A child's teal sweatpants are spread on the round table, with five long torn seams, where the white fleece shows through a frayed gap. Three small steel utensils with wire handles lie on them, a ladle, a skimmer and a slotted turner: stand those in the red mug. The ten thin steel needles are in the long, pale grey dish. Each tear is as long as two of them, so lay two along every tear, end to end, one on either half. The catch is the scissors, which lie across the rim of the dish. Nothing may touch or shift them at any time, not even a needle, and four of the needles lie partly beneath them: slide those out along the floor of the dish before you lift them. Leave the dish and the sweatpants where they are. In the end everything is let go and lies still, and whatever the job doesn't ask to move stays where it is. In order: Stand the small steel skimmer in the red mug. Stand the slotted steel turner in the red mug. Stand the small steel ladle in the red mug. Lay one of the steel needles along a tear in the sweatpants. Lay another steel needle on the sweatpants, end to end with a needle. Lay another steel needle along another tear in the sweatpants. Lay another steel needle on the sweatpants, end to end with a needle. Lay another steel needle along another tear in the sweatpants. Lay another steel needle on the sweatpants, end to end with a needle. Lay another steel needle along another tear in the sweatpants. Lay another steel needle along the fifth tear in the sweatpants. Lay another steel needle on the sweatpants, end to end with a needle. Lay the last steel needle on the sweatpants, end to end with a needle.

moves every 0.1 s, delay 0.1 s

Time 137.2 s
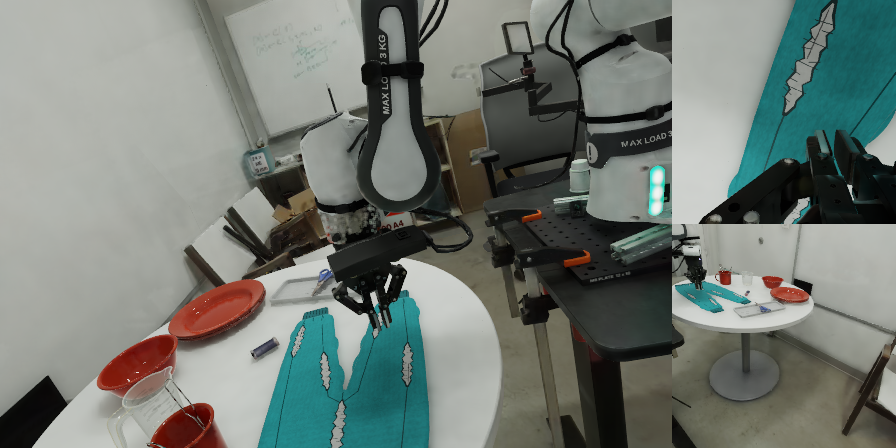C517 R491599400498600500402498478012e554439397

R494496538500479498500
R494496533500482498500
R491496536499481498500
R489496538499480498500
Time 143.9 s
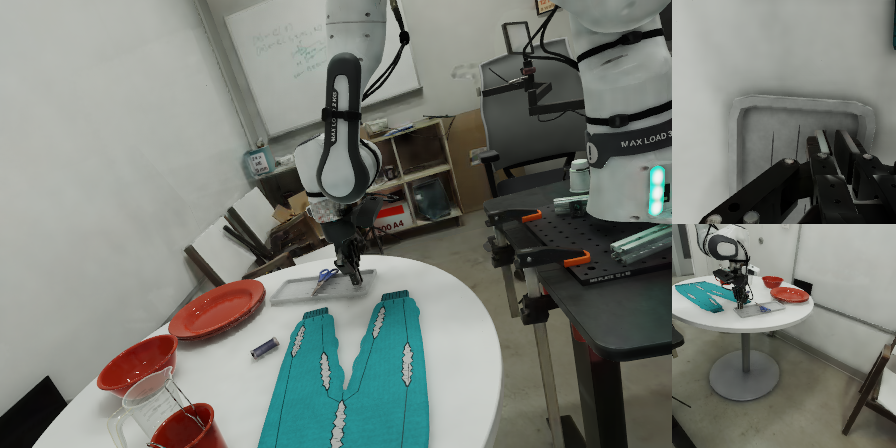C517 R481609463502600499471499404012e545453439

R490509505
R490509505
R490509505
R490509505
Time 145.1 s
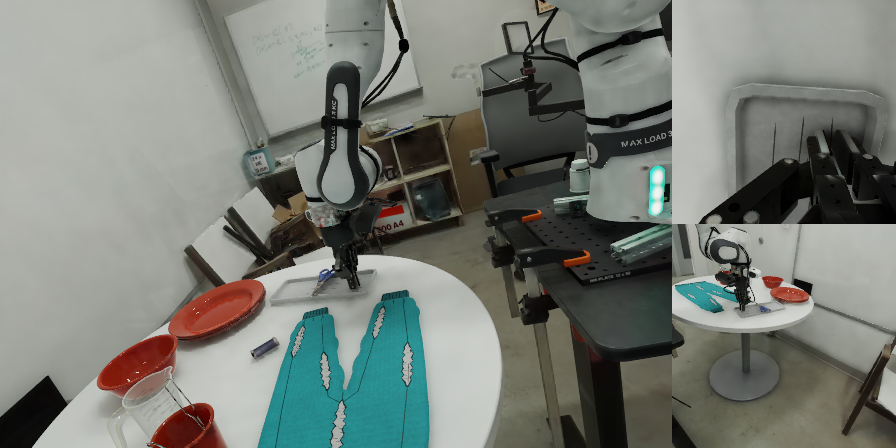C517 R479611464500600499470499405012e544456440

hold
R500501499500501499488
R500501499500501499488
R500501499500500499490
hold
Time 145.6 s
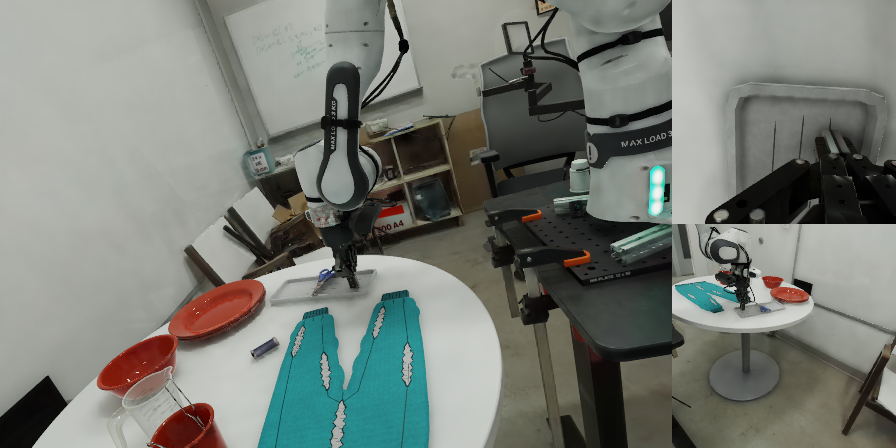C517 R478611464500600500470499405001e543456439

hold
hold
hold
hold
hold
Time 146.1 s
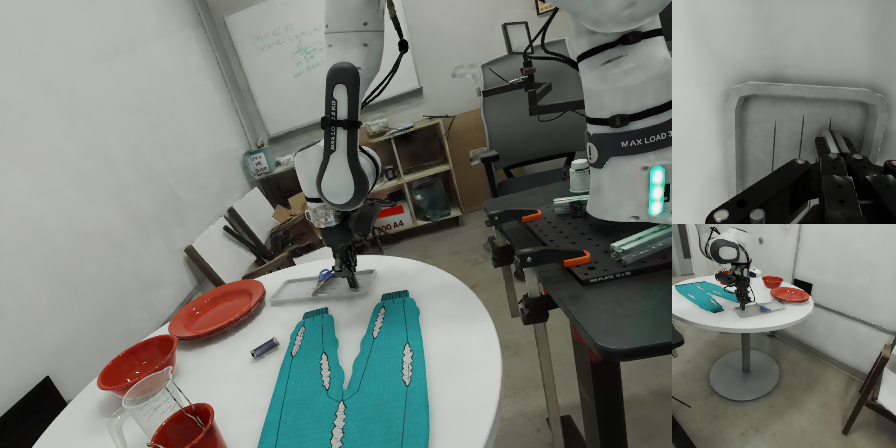C517 R478611464500600500470500405001e543456439

hold
R501490499
R501479499
R503463493500502500499
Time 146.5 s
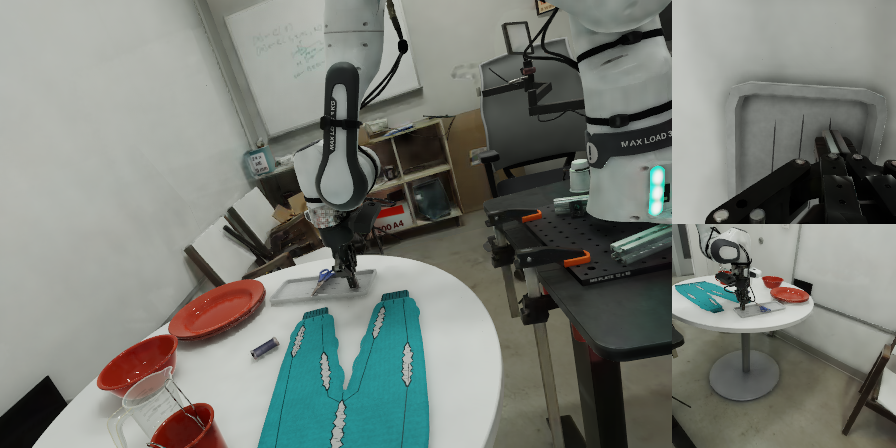C517 R478611464501600500470500405001e544455439

R505448488500504501499
R510450475500512501499
R517458463500519500499
R523471455500523500500
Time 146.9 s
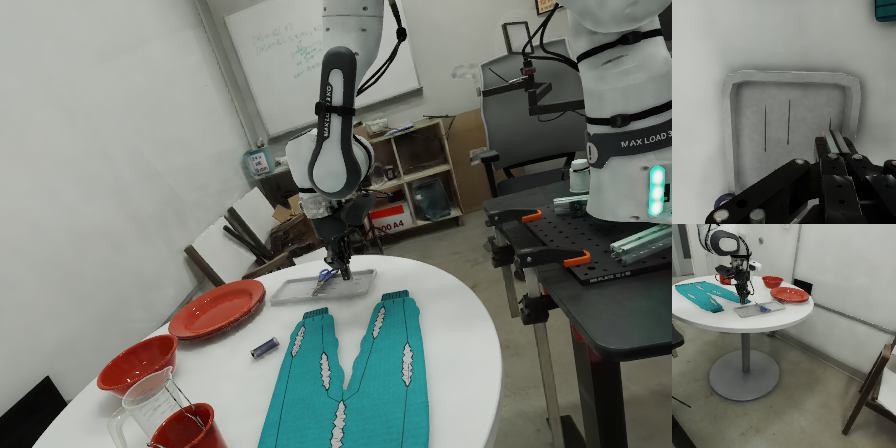C517 R476603461500600500464500407001e546451436

R525481452500525500499
R525486453500527501499
R523487456500527502499
R522487458501528502499
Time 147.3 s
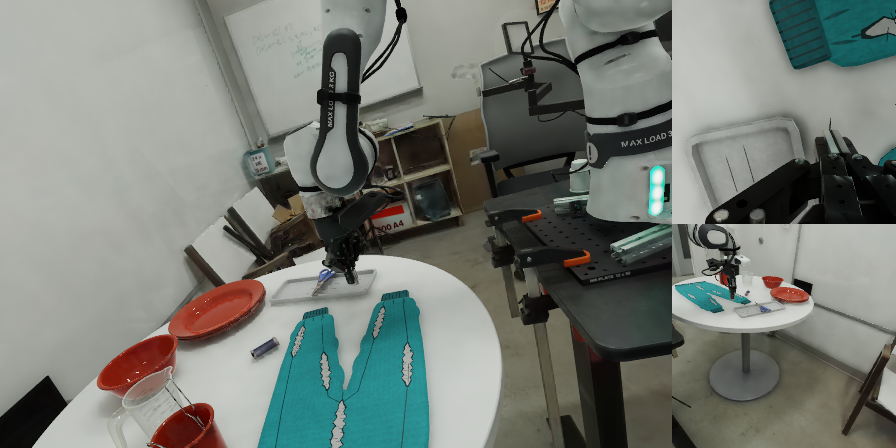C517 R481601447502600500442501418001e547446426

R522487458501528503499
R521486458501528503499
R521486458500528503499
R521486458500528503499
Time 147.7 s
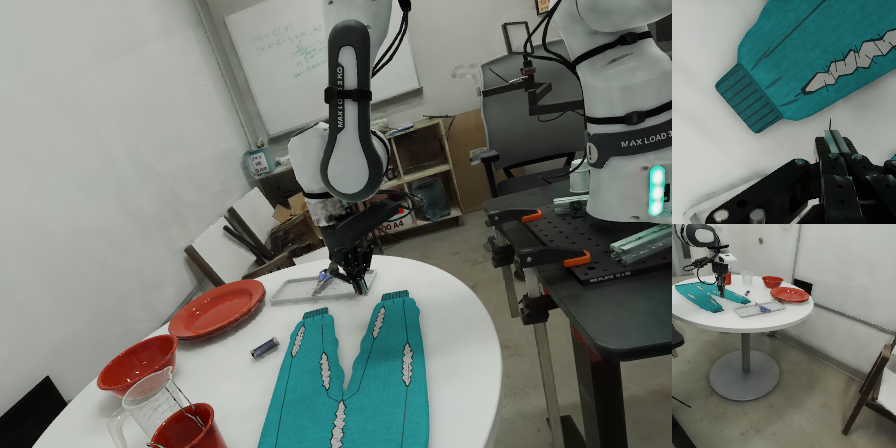C517 R485601434503600500422502437001e548444417

R521486459500528503499
R520487459501527503499
R520487459501527503499
R520487459500528503499
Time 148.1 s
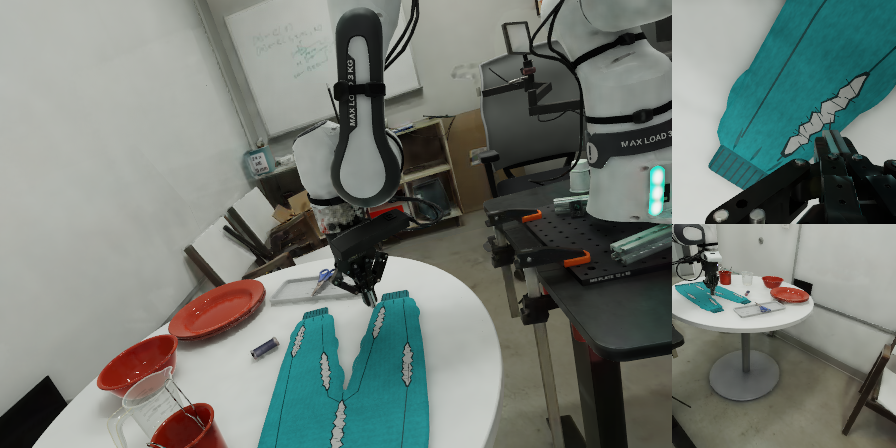C517 R489601420502600500408502461001e549442408

R520488459500528503499
R520488461500528502499
R520488461500528502499
R520488461500528503499
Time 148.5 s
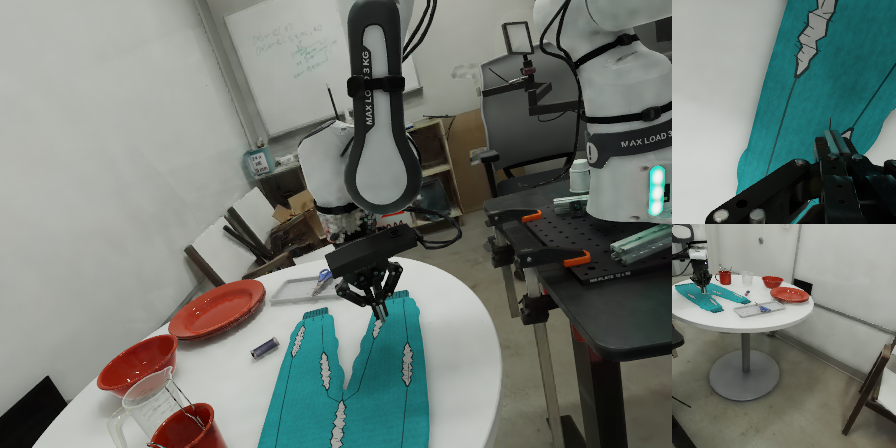C517 R492601406502600501401502488001e551441399

R520489463500526503499
R517489474500520503499
R514496484499514502499
R511502493499510502499
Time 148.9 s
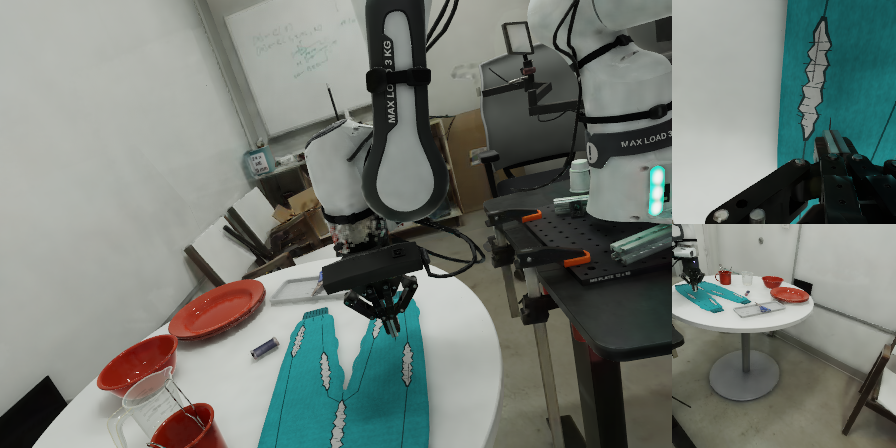C517 R496601394502600501401502511001e554441391

R509506497499507502499
R507508497499505502499
R507510497499504502499
R505510498499503502499
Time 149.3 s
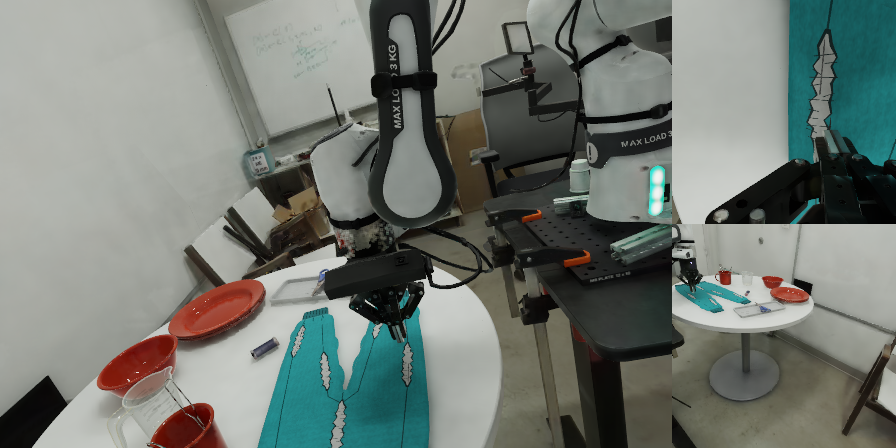C517 R498604393502600501401502517001e553442389

R503509500499502502499
R501508501499502502499
R499505501499502502499
R498505500498502502499
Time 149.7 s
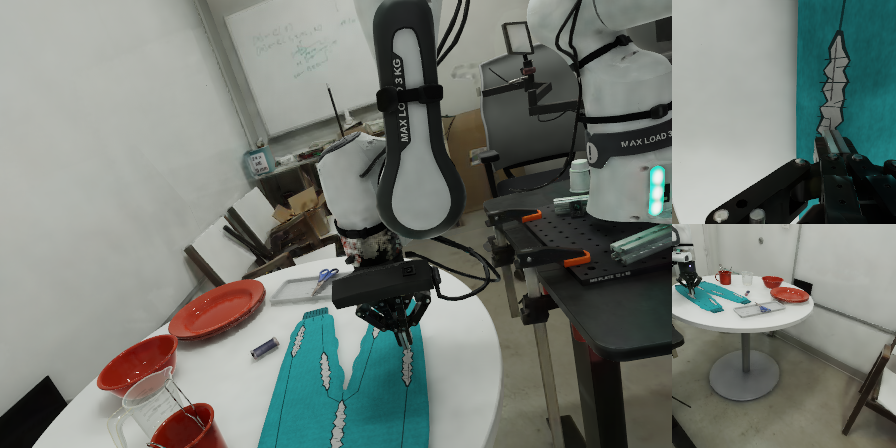C517 R499607392502600502402502518001e551444388

R498505499498502502499
R499503499498501502499
R499501500498501502499
R499499500498501502499
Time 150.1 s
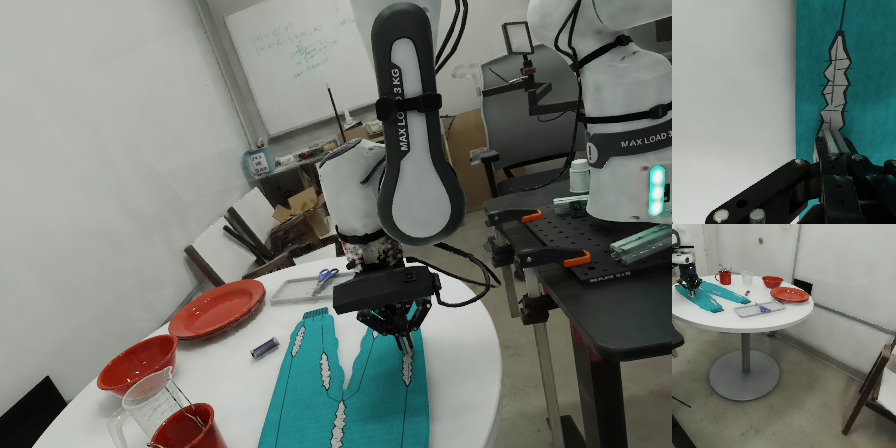C517 R499609392502600502402502518001e550446388

R499497500498501503499
R499497500498501503499
R499497500
R501497501
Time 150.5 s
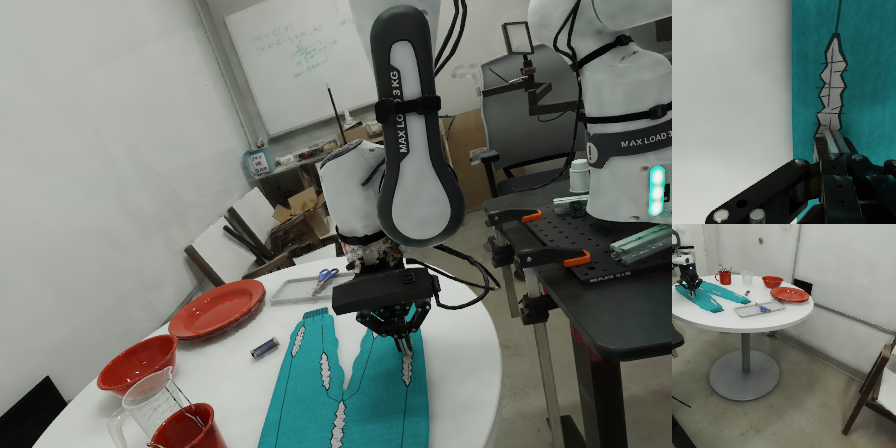C517 R498609392501600501402501519001e549446389

R503497502
R504497502
R504497500
R503496499
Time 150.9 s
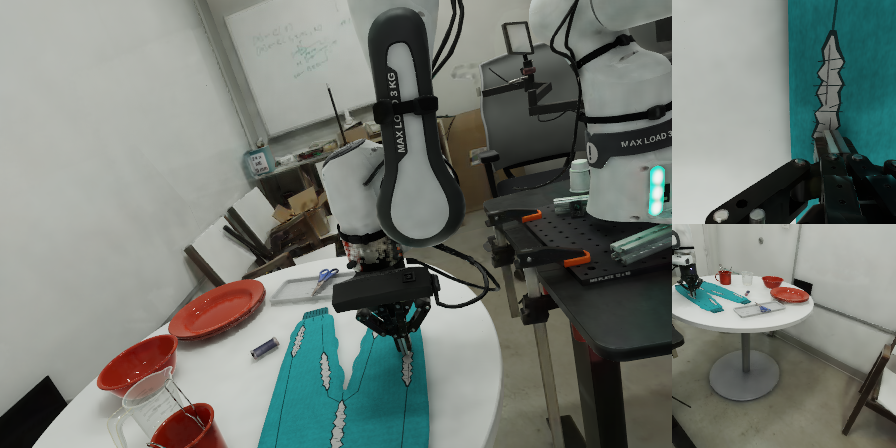C517 R498609393500600500402500520001e549446390

R501496499
R500496499
R500496499
R501497500
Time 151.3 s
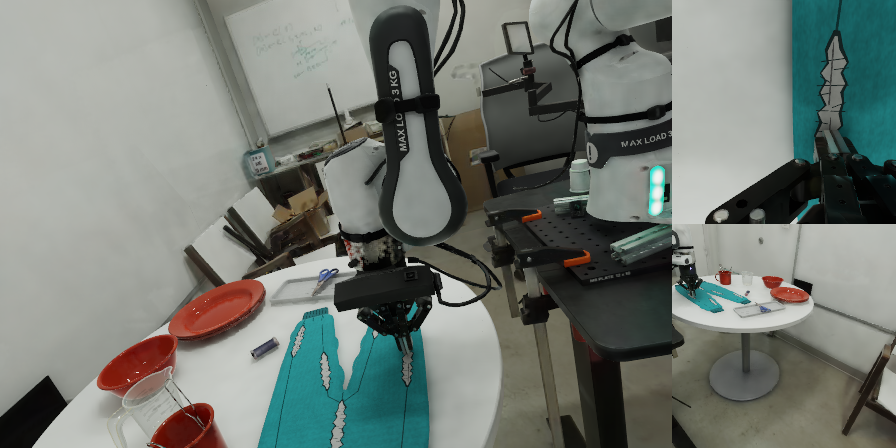C517 R498609392499600500402499519001e549446390

hold
hold
hold
hold
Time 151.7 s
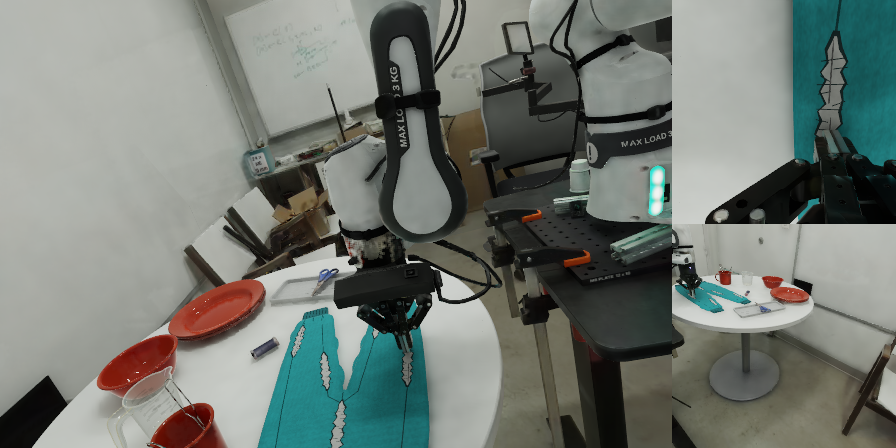C517 R499608392499600500402499519001e550445391

hold
R500501500500500499514
R500501500500500499512
R500490500500495499510
R499478501500489499500
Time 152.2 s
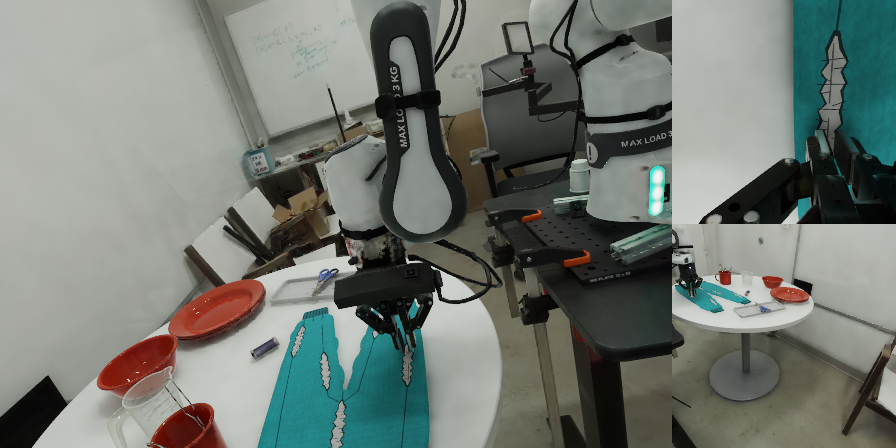C517 R499608392499600500402499519013e550444391

R496469514501482499500
R494463526501477500500
R494471539501475500500
R494481547500475499500
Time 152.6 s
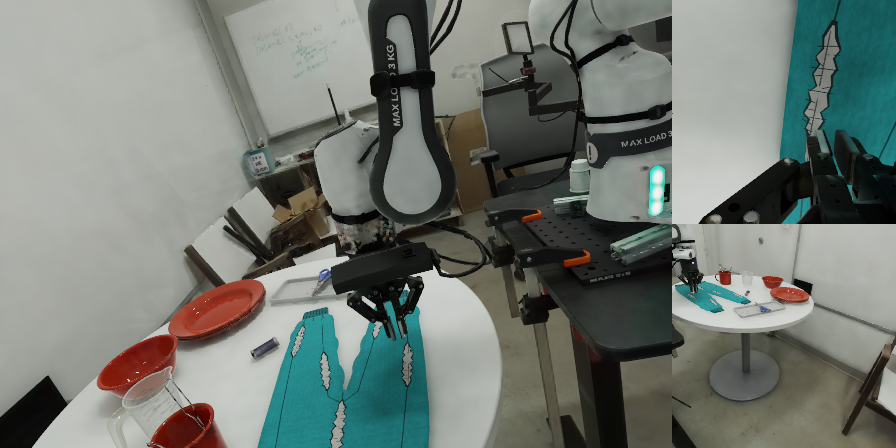C517 R496601396499600500400499502012e553441393

R496491541500480499500
R494497543501480499500
R493500541501479499500
R493501532500481499500
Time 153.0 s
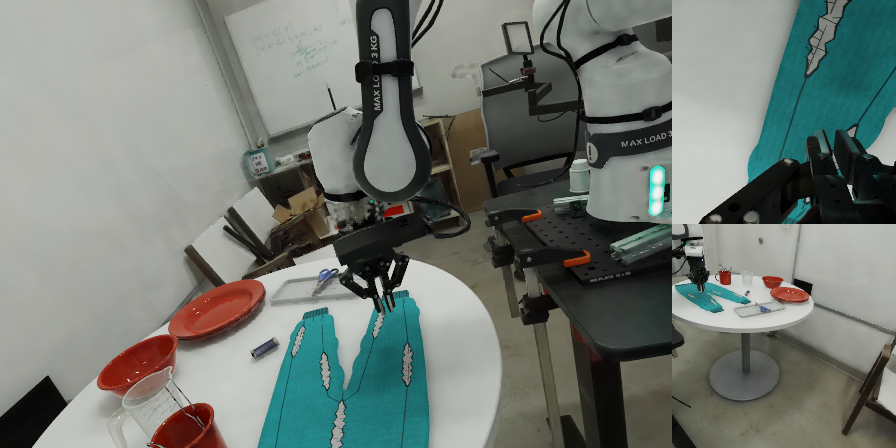C517 R495598409499600500402499481012e554438401

R490500534500481499500
R486500537500479499500
R487500531500481499500
R486501535500480499500
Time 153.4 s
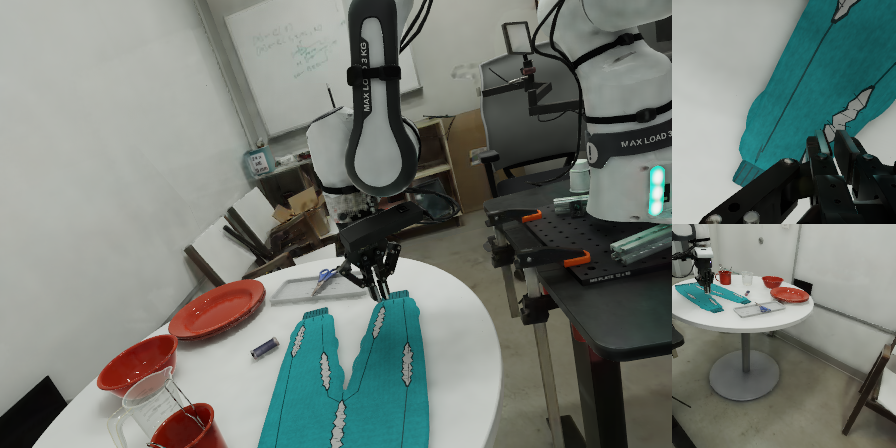C517 R493597421499600500407499463012e553438408

R485503538500479499500
R486504533500482499500
R485505537500481499500
R484507540500479499500
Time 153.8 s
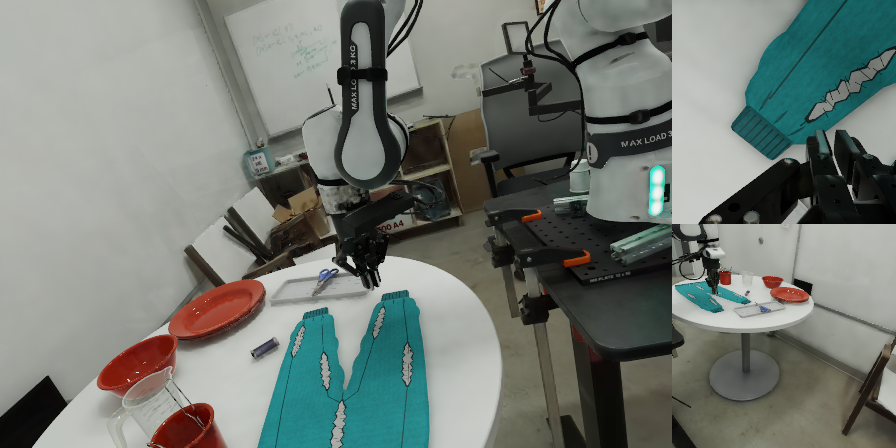C517 R491596431499600500416499446012e553438414

R486508534500481499500
R485509538500480499500
R484510540501479499500
R485510534501482499500
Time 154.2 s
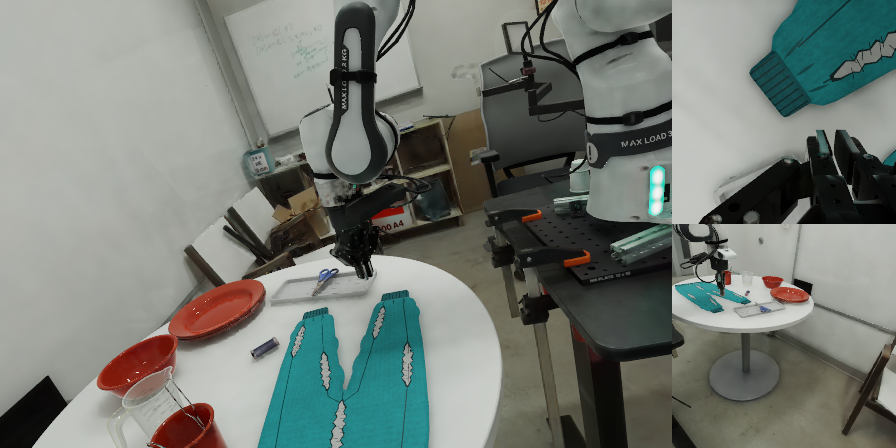C517 R488595443499600499427499431012e553439421

R484510538501481498500
R483510540500479498500
R484510535500481499500
R485510535500483499500
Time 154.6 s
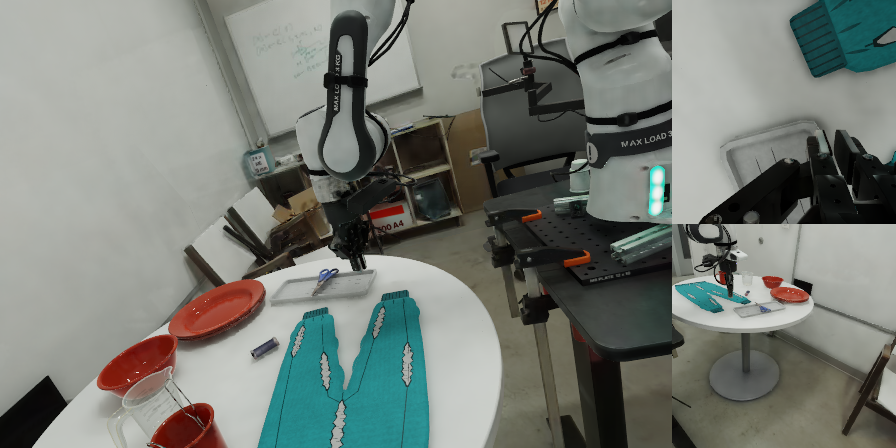C517 R485595453499600500441499419012e552441427

R486511532500484499500
R487511528501485499500
R487511524501487499500
R489511520501489499500
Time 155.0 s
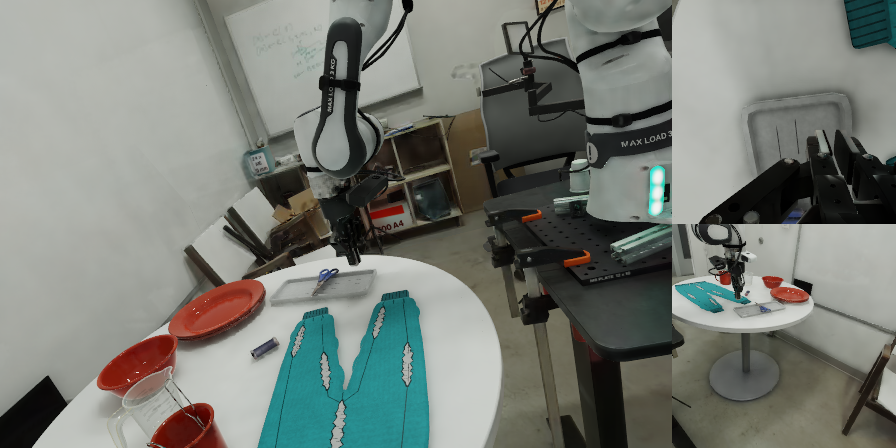C517 R483595463499600500454499411012e552443433

R490514515500492499500
R491516511500494499500
R492518510500495499500
R492518509501496499500
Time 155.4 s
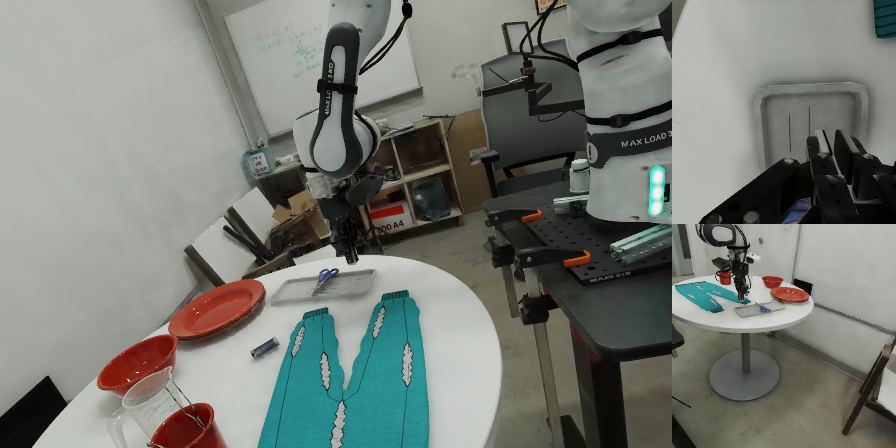C517 R482596466499600499460499408012e551444435

R493519509501497499500
R493517509501497499500
R493515508
R493513507
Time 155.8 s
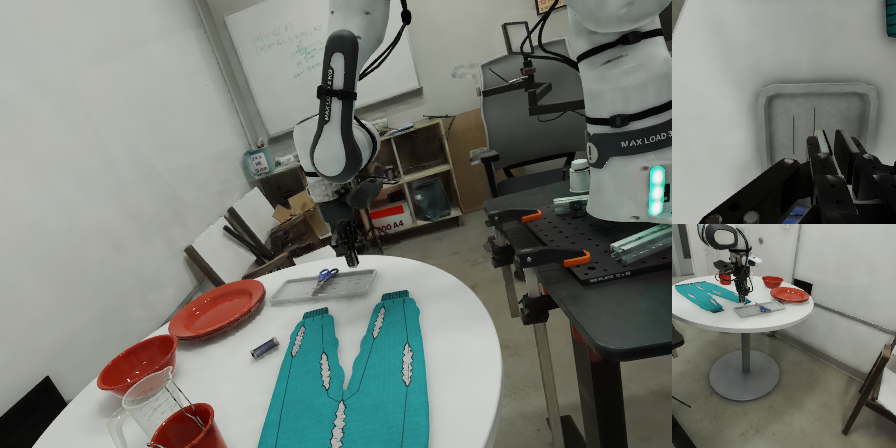C517 R482599468500600499462499407012e550446437

R493511506
R494510505
R494509504
R495509504
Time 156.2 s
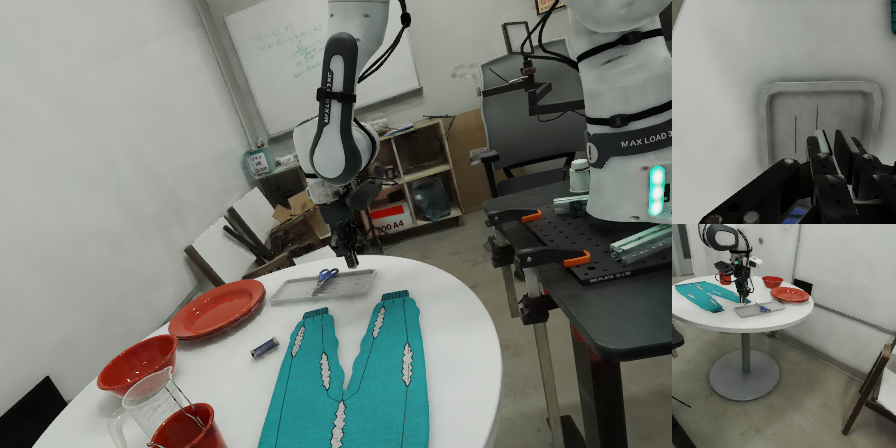C517 R481599468500600499463499407012e549447437

R495509504
R496507503
R497504501
hold
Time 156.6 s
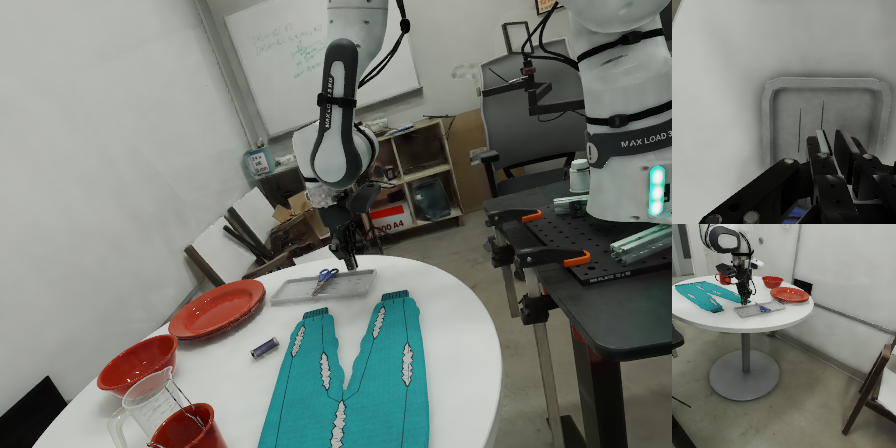C517 R480602469500600500465500406012e548449438

R499499499
R500498499
R501498499
R502498499
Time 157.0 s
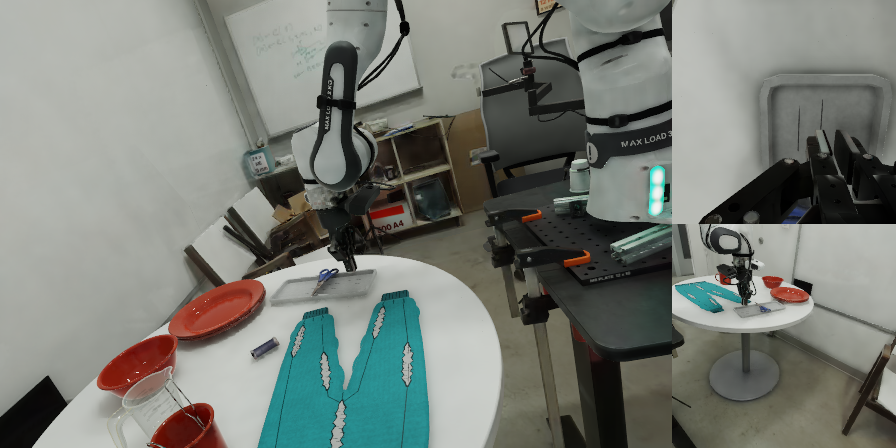C517 R480602469500600500464500407012e548450439

R502498499
R502498499
R502498500
R502498500
R502498499
R502498499
R502498499
R502498499
R502498499
R502498500
R501498500
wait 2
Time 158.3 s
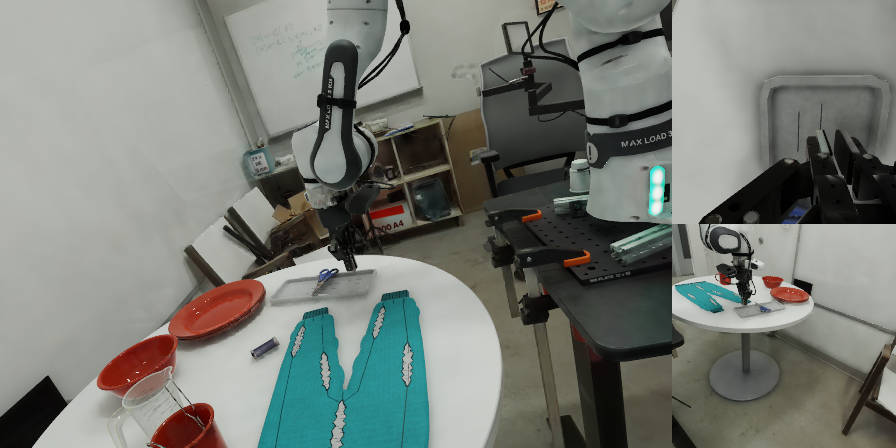C517 R480602469500600500464500407012e548449439

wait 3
R501509500
R501515500
R501519500
R499522501
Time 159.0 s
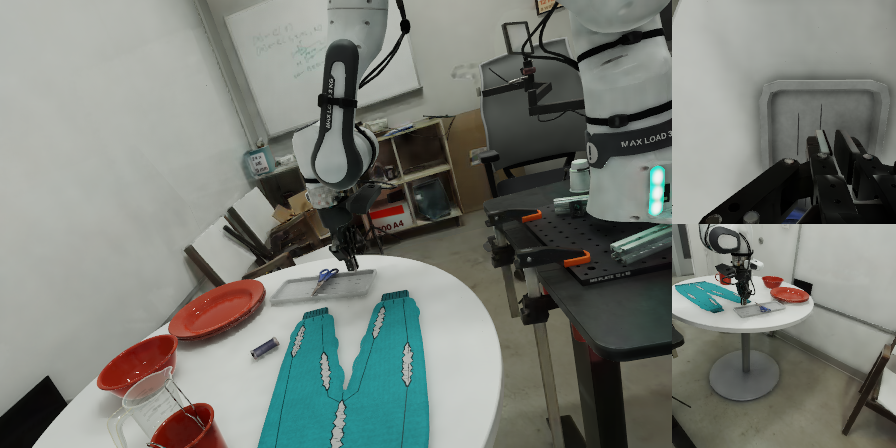C517 R481602469501600500464500407012e548449439

R497522502
R495522503501499501500
R494519503
R493518504
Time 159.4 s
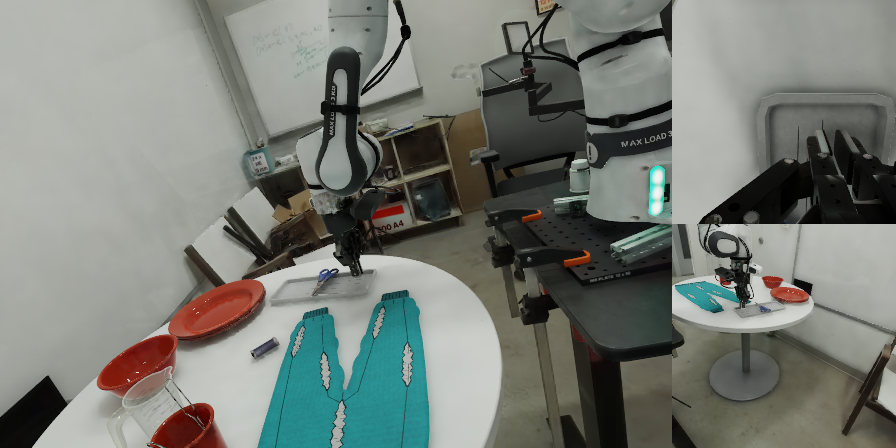C517 R482606468501600499464500407012e547451439

R492517505
R491515505
R490514505
R490513505
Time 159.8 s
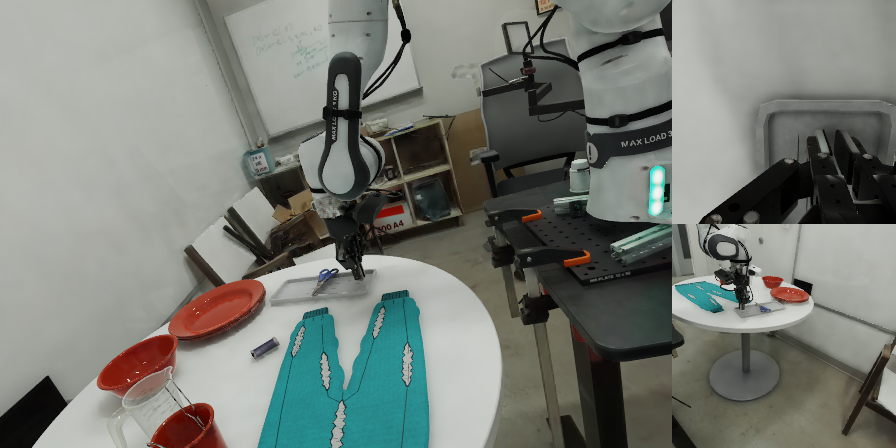C517 R483608468502600499464500407012e546452440

R490512505
R491512505
R491511505
R491511505
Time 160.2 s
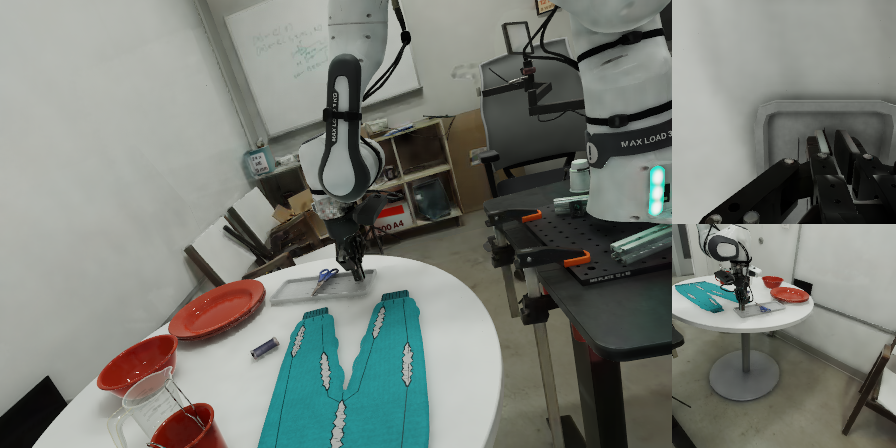C517 R483609468502600499464500407012e546453440

R491510505
R491510505
R492510505
R495508504
R497504502
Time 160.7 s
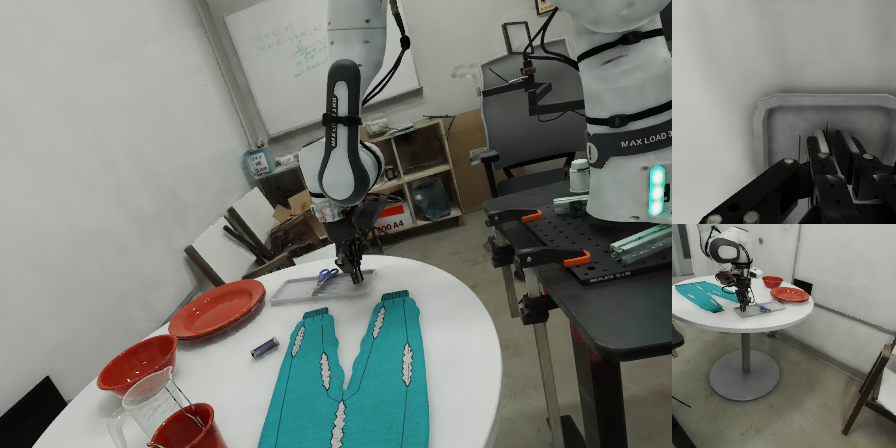C517 R481611468500600500464500407012e545455440

R499501501
R500500500
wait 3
R501501500
hold
R501502500500500500488
R501502500500500500488
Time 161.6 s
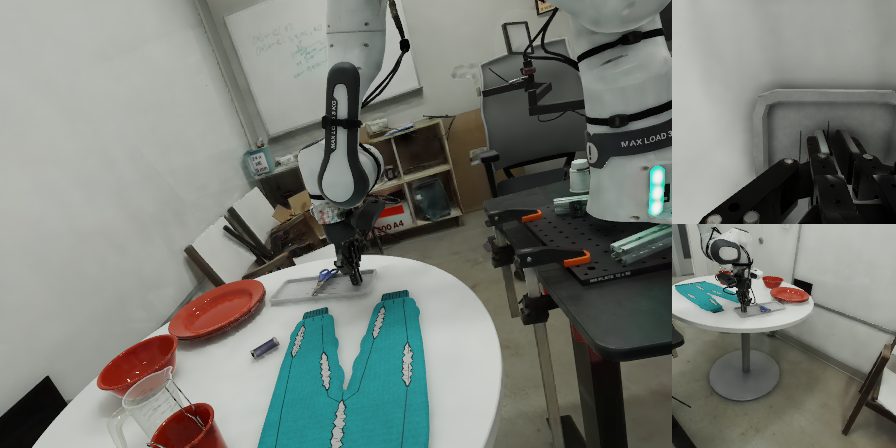C517 R480611469500600500465500406011e544456440

R501502500500500500490
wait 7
R502489500
R502477500
R503464496500502500499
R504452491
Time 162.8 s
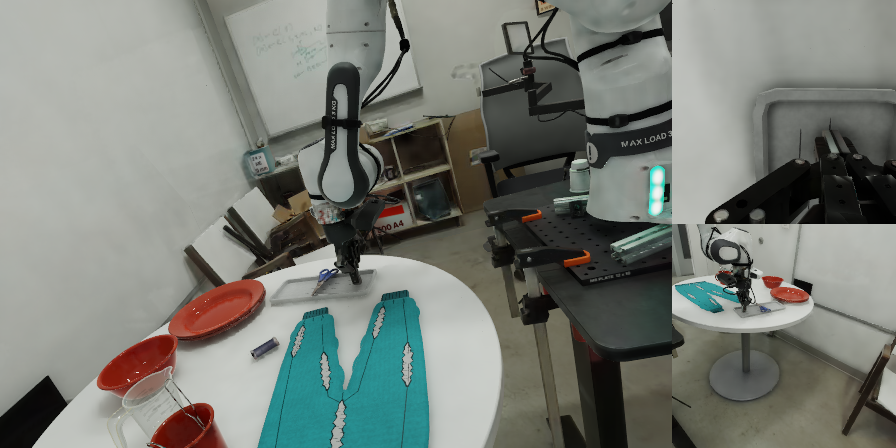C517 R480611469500600501465500406001e544455440

R508453482499511499499
R514459474498519498499
R517470468498525498499
R519479465498528498499
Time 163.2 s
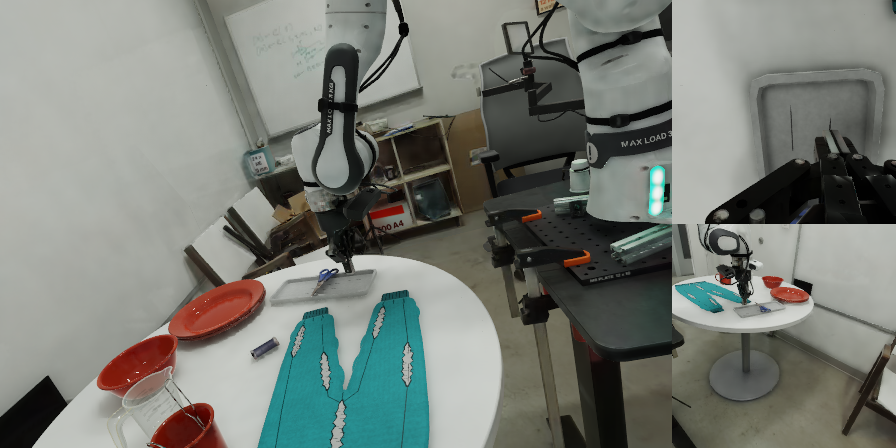C517 R479602467498600502455501411001e547450436

R518485464498529498499
R517487466498529499499
R516487467498530500499
R515486469498530501499
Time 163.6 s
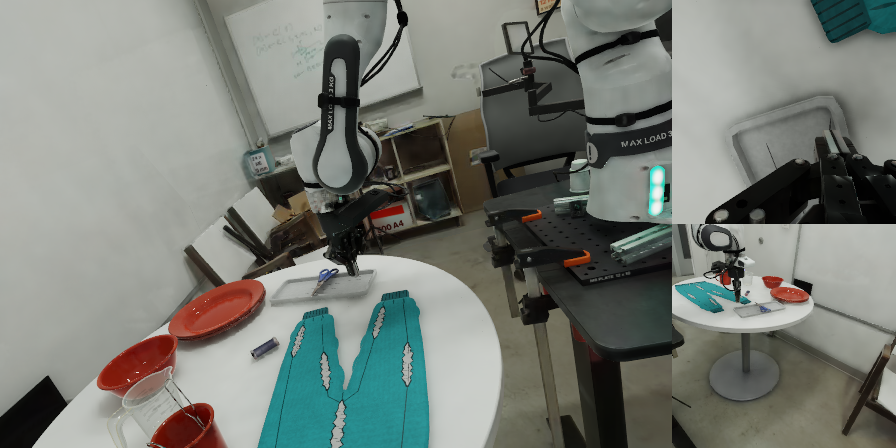C517 R481601458501600502433502426001e547447430

R515486469498530501499
R514486469498530501499
R514486468498530501499
R514487468498530501499
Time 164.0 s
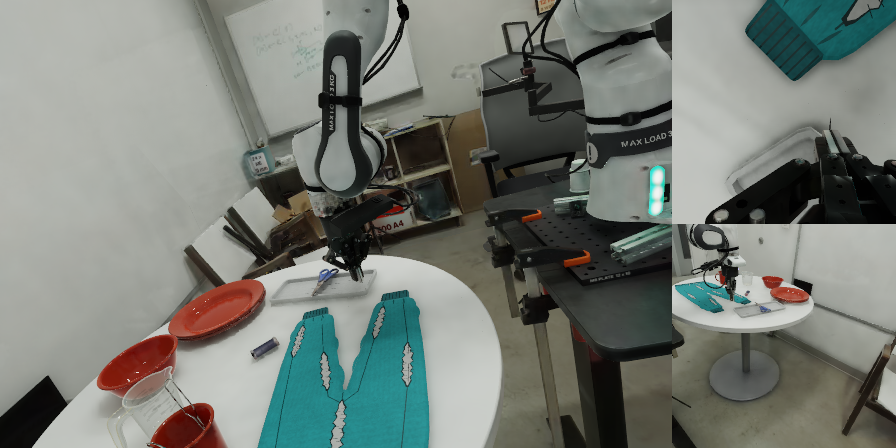C517 R483601451501600501415501448001e547445424

R514487468498530501499
R515487468498531501499
R515487469498531501499
R515487469498530501499
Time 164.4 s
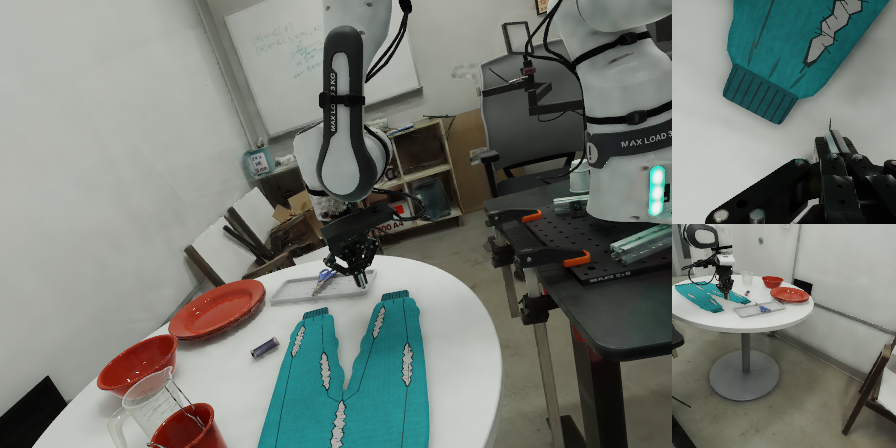C517 R485601443500600502403501474001e547444417

R515488469498530501499
R515488468498530501499
R515490468498530501499
R515491468497530501499
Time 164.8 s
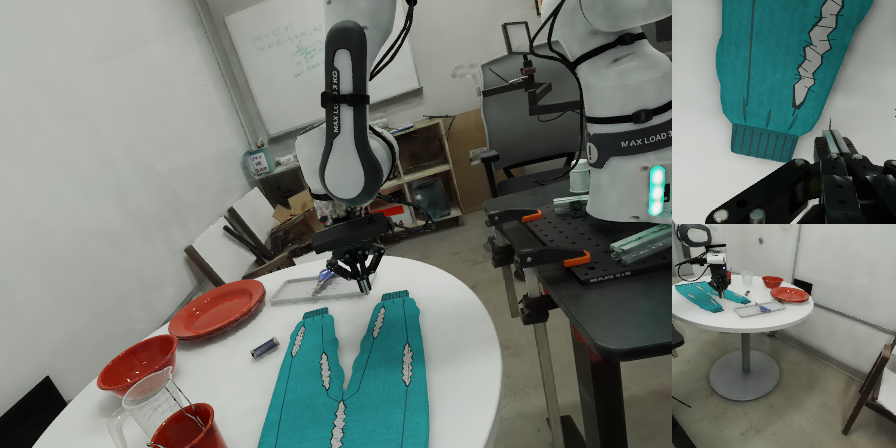C517 R487601435500600502400500503001e547444411

R514498473497524500499
R513503479497518500499
R511506485498512500499
R509505489498508500499
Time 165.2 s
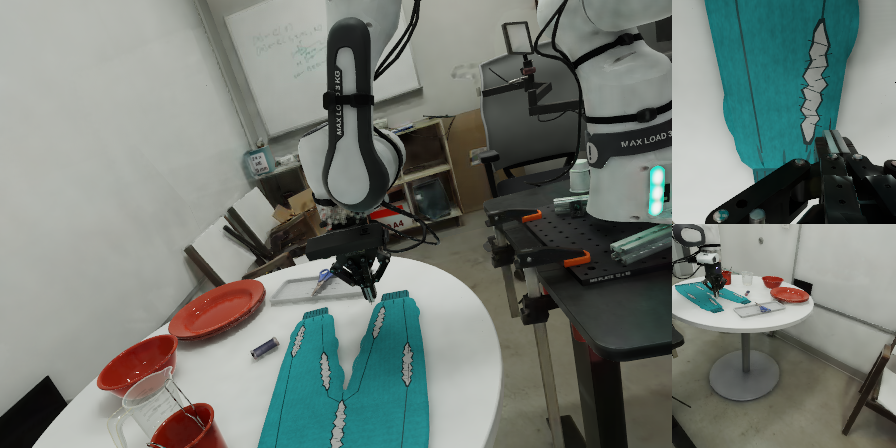C517 R489602429500600502403500524001e547444406

R508507491498506500499
R506507491498504501499
R505508490497503501499
R504508490497503500499
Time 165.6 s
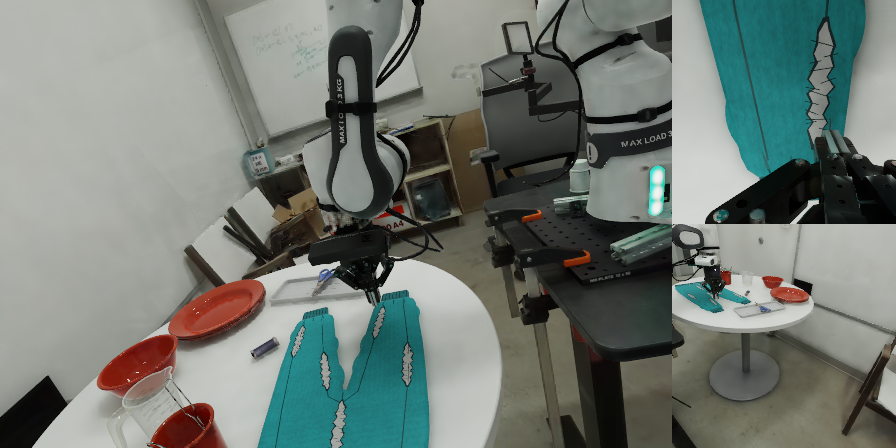C517 R490605429500600503404499527001e546445405

R504507491497503500499
R502506492497503500499
R500506492496503501499
R499504492496503501499
